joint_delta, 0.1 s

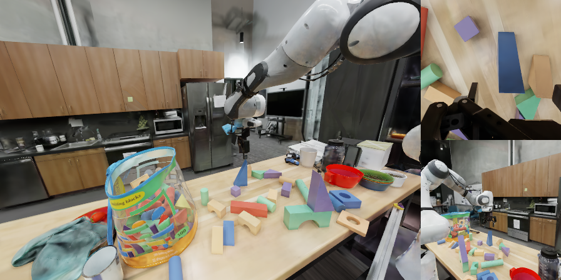R joints -122 -29 119 -112 31 123 105, 602 29 177, -1 1 -100, 84 -55 -1, 88. Camera 113 560 475, 80 -54 -27, -57 -82 -7

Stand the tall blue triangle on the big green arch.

R474459540479542558472500
